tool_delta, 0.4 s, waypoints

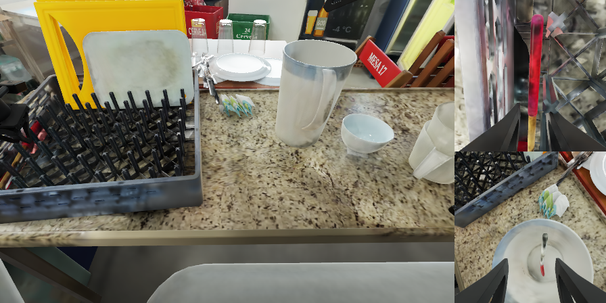R 209 109 525, -63 76 18, 42 14 89, 44. L -510 378 416, -11 98 19, 99 9 14, 24. Base. Camera 447, 0 71 71, 100 -1 0

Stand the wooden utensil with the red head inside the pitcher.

R500500500500500500501 L500500501500500501476 B500500500
